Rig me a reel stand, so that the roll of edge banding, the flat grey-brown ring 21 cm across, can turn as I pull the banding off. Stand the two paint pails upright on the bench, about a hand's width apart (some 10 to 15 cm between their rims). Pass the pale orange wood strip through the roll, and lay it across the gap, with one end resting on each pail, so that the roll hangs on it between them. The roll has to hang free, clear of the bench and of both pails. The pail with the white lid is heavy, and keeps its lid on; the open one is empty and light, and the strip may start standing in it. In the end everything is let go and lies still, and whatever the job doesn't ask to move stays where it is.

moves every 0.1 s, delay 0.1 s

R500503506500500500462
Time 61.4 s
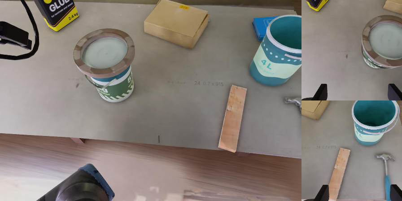C561 R597587317504589546599501489087 L419587338505588547599500488088

R501506512499500500462
R502511522499499500463
R502513526498499500479
R503517536497498500494
R503522543496497500500
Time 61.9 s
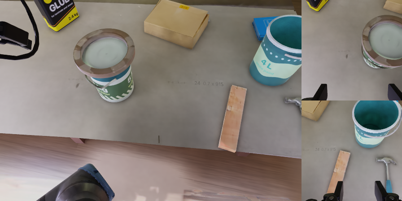C561 R598592326503590544600501490049 L419587338505588547599500488088

R505527556494495499500
R505531562492494499500
R506534569488493499500
R505535570486491499500
R505534568484490499500
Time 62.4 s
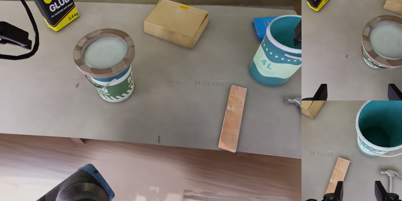C561 R600607356500596529600499502049 L419587338505588547599500488088

R505533564484489499500
R505529556484490499500
R504526549485490499500
R503520537488492499500
R503516529491494499500
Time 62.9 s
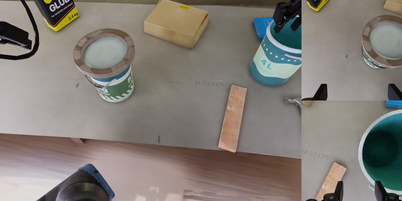C561 R602618378499600508599500516049 L419587338505588547599500488088

R502511521493496499500
R502509518494496499500
R501505510496498500500
R501503504
hold
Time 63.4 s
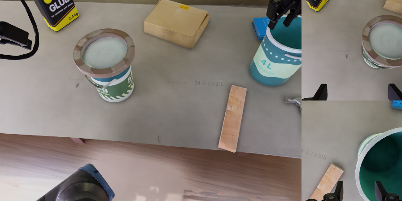C561 R603622384500600500598500520049 L419587338505588547599500488088

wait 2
R500504501
R500508501
R500517500
R500522500
R500528500
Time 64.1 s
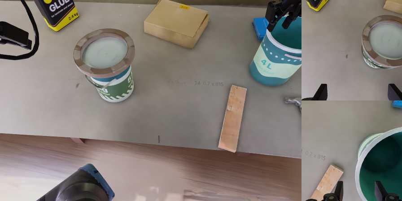C561 R603628384500600500598500520049 L419587338505588547599500488088

R500530501
R500528500
R500524500
R500516500
R500512500
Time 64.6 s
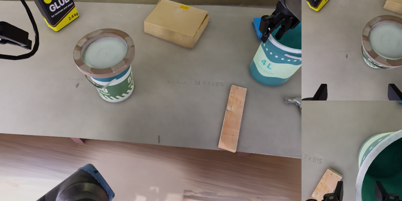C561 R603638384500600500598500520049 L419587338505588547599500488088

R500505500
R500503500
hold
hold
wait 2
R500500500501500500460
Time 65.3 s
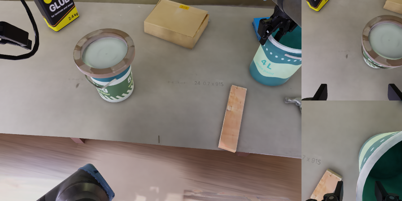C561 R603639385500600500598500520049 L419587338505588547599500488088

R500500500501500500460
R500500500500499500460
R500499500500499500467
R500499500500500500482
R500501500500500500488
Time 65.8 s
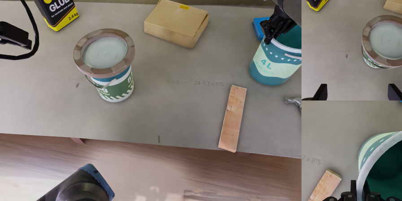C561 R603639385500600500598500521011 L419587338505588547599500488088

R500500499500500500488
R500500499500500500488
hold
hold
hold
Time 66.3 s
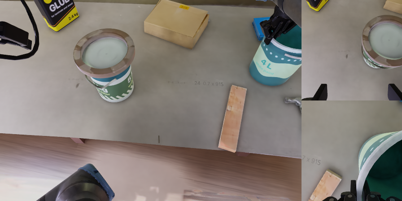C561 R603639384500600500598500521011 L419587338505588547599500488088

hold
R500495500
R500489500
R498477500
R496469500
R482465494
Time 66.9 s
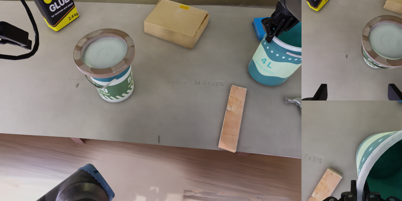C561 R602632384500600500598500520011 L419587338505588547599500488088

R469467488
R451475481
R443483477
R435490474
R435491474
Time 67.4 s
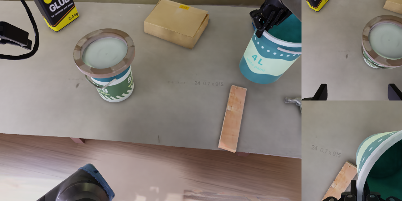C561 R579623375500600500598500520011 L419587338505588547599500488088

R435495474
R435496475
R435500474
R434502474
R435506474
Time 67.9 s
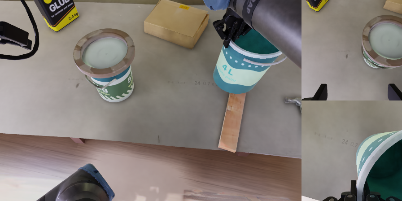C561 R553623364500600500598500520011 L419587338505588547599500488088

R435508475
R437512475
R438513475
R444514478
R450513480
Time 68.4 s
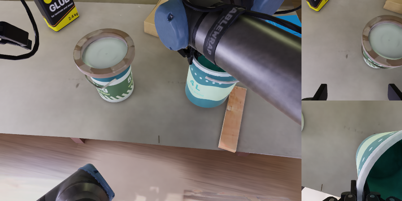C561 R523629352500600500598500520011 L419587338505588547599500488088

R461512485
R467511487
R478508492
R484505494
R493503498
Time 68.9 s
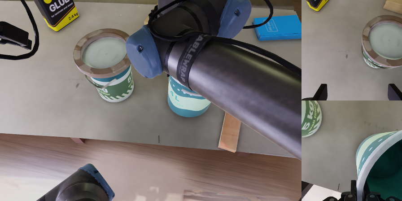C561 R512632347500600500598500520011 L419587338505588547599500488088

R496501499
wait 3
R499504501
R499508501
R500514501
R500517500
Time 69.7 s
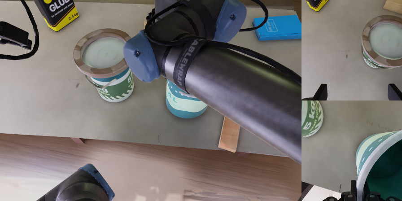C561 R511636347500600500598500520011 L419587338505588547599500488088

R500515500
R500511500
R500506500
R500504500
hold
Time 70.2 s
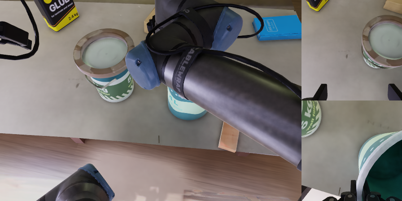C561 R511639347500600500598500520011 L419587338505588547599500488088

hold
R500501500499499499540 L501501501500502502468
R500501500499499499540 L502502501499504504468
R500500500500499499540 L503505503498508507469
R500499500501500500540 L504506503497511509485
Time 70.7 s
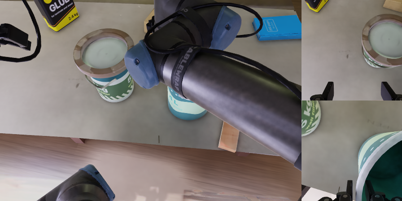C561 R511639347500600500598500521034 L420588338504589546599504484056

R500494500500500500540 L506508505497516513500
R500490500500500500540 L507510506496518516500
R500479500500500500529 L509512508495522520500
R501472500500500500517 L510513508494525522500
R502460495501501500500 L511515509494529525500
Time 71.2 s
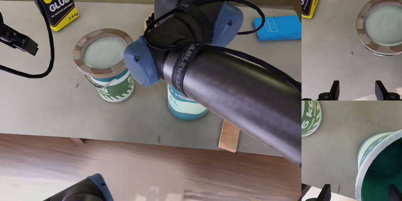C561 R511632347501600500598499521087 L424593341491591540582530451056

R505456490 L511516510493530526500
R515467470505504498500 L512516510493530526500
R523482454508507496500 L512516510493530526500
R533500438512510495500 L512516510494530526500
R537505437513511495500 L512516511494530527500
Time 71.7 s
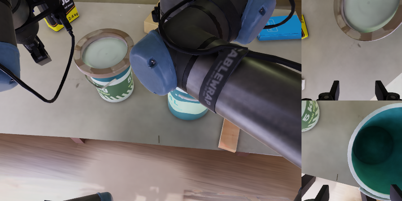C561 R520623330506599511599493511087 L429600346473588540533547418056

R543516440515512496500 L512515510493530526500
R546521444516513496500 L512516510493530526500
R551533458518513497500 L512515510493530526500
R553540468519514498500 L513516511493530527500
R553549487519513500500 L513515511493530527500
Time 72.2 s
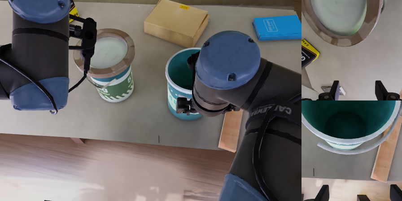C561 R542636309515593534599488488087 L435606350458577548473540412056

R551553497518513501500 L513516511493530527500
R547552509516511501500 L512514510494529525500
R543550513514510502500 L511514509494527523500
R535542516512508502500 L509512508495523520500
R531538515510507502500 L509511507495520518500
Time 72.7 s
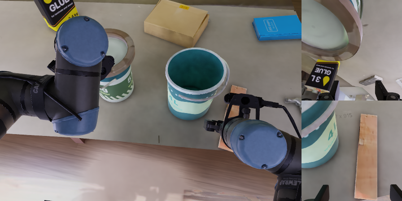C561 R560657312520584551596495471087 L439612354455567559431516429056

R522528512508505501500 L507508505496516514500
R518523510505504501500 L506507504497513512500
R512515508504502500500 L503505503498509508500
R511513507503502500500 L503504502499506505500
R506507504 L501501501499503502500
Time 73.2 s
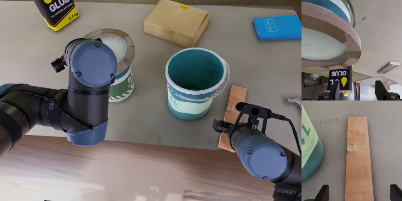C561 R568667317521579557594500465087 L442615356456562565418501443056

R503504501
R501500500
hold
hold
hold
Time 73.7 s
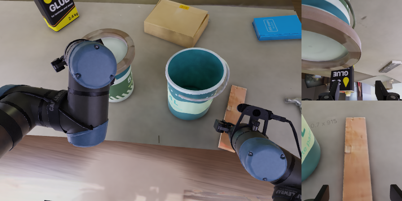C561 R569668317522579558594500465087 L442615356456562565417500444056

hold
R500504501 L499505502
R501508502 L498509504
R502517505 L495519507
R503523506 L494524509
R504530507 L491532512
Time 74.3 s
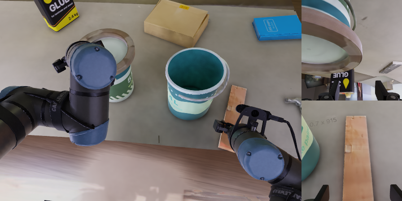C561 R569674319522579558594500465087 L440621359456562565417500444056

R504532508 L491534514
R504530507 L491531512
R503525506 L493526510
R502517504 L495517506
R502512503 L496513505
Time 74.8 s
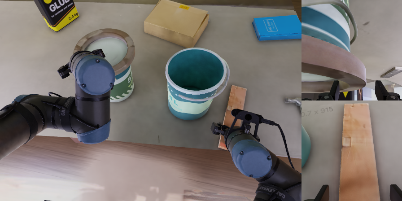C561 R570684322522579558594500465087 L437632364456562565417500444056

R501506501 L498506502
R501502500 L499503501
hold
hold
hold
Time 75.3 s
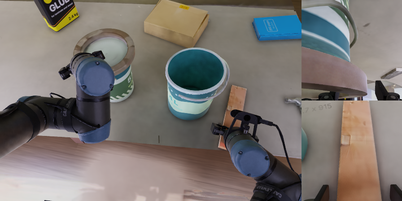C561 R571686322522579558594500465087 L436634365456562565417500444056

hold
R500500500500500500460 L500501499500500500460
R500501500500500500460 L500501499500500500460
R500501500500500500460 L500500500500500500460
R500501500500500500460 L500501500500500500460
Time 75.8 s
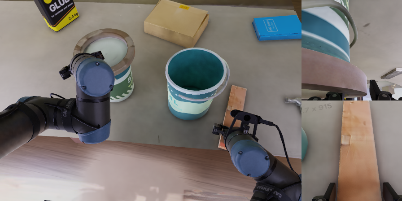C561 R570686322522579558594500465060 L436634365456561565417500444026

R501500499500500500460 L500501500500500500474
R501500499500500500460 L500501500500500500474
R500500500500500500460 L500501499500500500474
hold
hold
